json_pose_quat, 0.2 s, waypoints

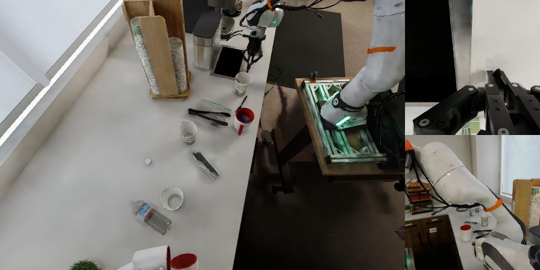R 405 -351 21, 13 47 -88, -96 26 0, 9. Camera 695 539 857, 0 -45 -89, -100 1 0
{"arm": {"position": [0.405, -0.351, 0.021], "rotation": [0.199, -0.587, 0.770, 0.151], "gripper": 0.009}}

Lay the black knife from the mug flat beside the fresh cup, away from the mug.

{"arm": {"gripper": 0.027}}
